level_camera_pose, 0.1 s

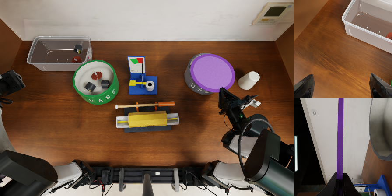R 316 603 289, -29 1 96, -2 100 -1, 5. L -519 523 293, -36 67 65, 88 1 47, 62. Camera 785, 0 92 39, 100 0 0
R579651322471501596498600499005 L370631323464567565588501547062

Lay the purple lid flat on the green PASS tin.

R570645321475497597500600503000 L371631320465568565589501546062
